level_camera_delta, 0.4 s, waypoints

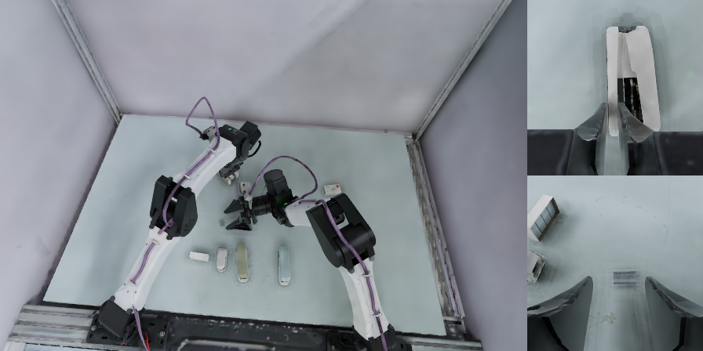R -89 899 421, -96 21 -16, -17 -1 99, 50. L -115 896 588, -44 82 36, 71 7 70, 9. Camera 938, 2 84 54, 100 -2 0

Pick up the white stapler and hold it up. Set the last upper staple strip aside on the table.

R500500500499499500501 L500487498499500501491
